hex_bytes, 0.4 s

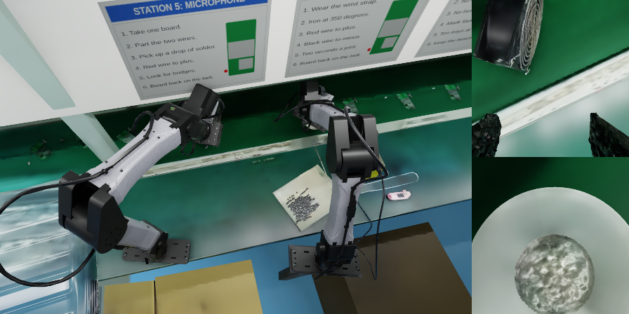R 307 803 613, 39 78 49, 79 -1 -62, 94. L -89 658 436, 11 88 46, 97 0 -24, 61. Camera 824, 0 88 48, 100 0 0

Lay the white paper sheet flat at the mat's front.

8B88385D88737AC8A80018008008008008008005D6
